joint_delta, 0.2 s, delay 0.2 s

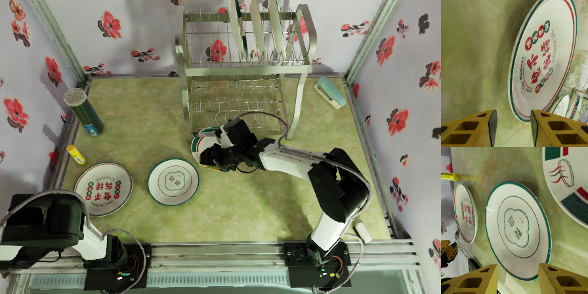R joints 40 99 58 -8 -30 50, 271 38 101, 10 76 -64, 8 -65 -76, 30. L joints 95 86 38 -69 42 37, 97 435 61, 70 -26 -67, 63 -23 75, 29. Camera -171 0 951, 51 -1 -86, -1 -100 1

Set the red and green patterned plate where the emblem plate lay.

R507534466519477523499 L500500500500500500501
